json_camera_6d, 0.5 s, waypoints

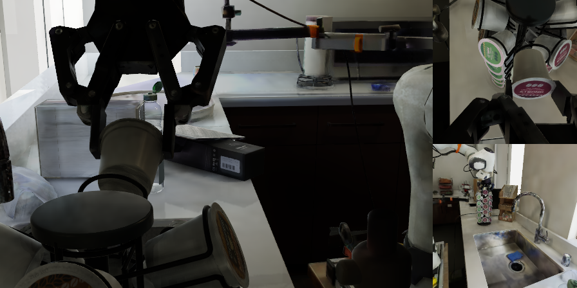R -62 -1 436, -1 95 -32, -100 0 3, 49. Camera 463, 0 -96 -27
{"arm": {"position": [-0.062, -0.001, 0.436], "rotation": [-0.027, -0.321, -0.947, -1.000, 0.002, 0.028], "gripper": 0.049}}

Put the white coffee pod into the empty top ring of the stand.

{"arm": {"position": [-0.067, 0.009, 0.435], "rotation": [-0.033, -0.312, -0.950, -0.999, -0.015, 0.039], "gripper": 0.009}}
